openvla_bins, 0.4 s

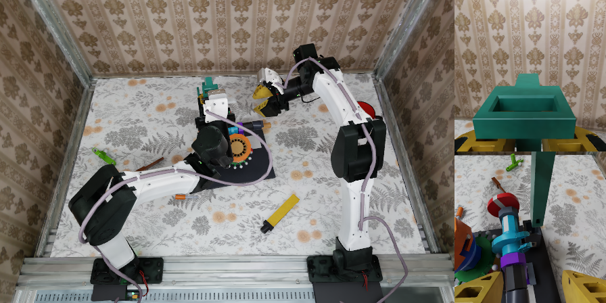R 89 -145 957, -85 27 45, -1 -87 49, 43. L -44 -148 837, -17 -91 38, 99 -15 8, 16. Camera 965, -2 -50 -87

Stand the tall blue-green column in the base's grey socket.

128 128 128 128 128 128 120 131 134 131 129 129 129 1
